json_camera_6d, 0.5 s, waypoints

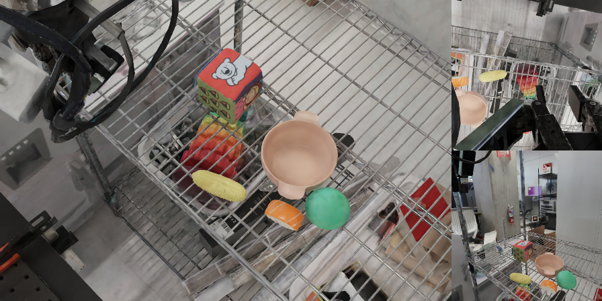R -159 -76 577, -8 37 92, -83 -54 14, 32. Camera 837, 0 -46 -89
{"arm": {"position": [-0.159, -0.076, 0.577], "rotation": [-0.553, 0.755, -0.352, -0.829, -0.540, 0.144], "gripper": 0.032}}

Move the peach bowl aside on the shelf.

{"arm": {"position": [0.018, -0.072, 0.705], "rotation": [-0.003, 0.893, -0.449, -0.995, -0.049, -0.091], "gripper": 0.032}}
